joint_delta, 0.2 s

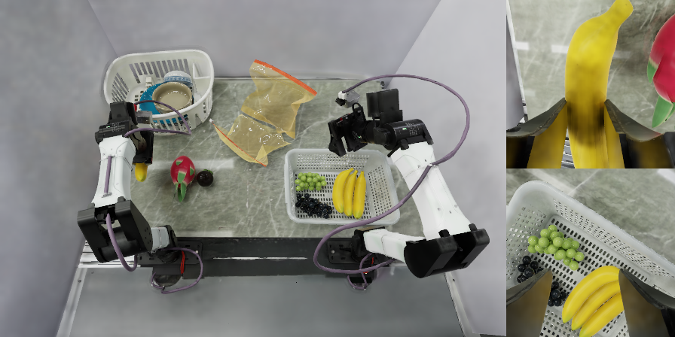R joints 11 69 74 -56 -14 -15, 277 -219 240, 56 35 -75, 52 -85 -1, 62. L joints 14 75 65 -55 -6 14, 260 395 155, 38 19 -91, 5 -98 -18, 33. Camera -173 44 923, 47 -1 -88, 0 -100 1

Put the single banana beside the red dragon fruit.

R500500500500500500501 L546529447578540582467
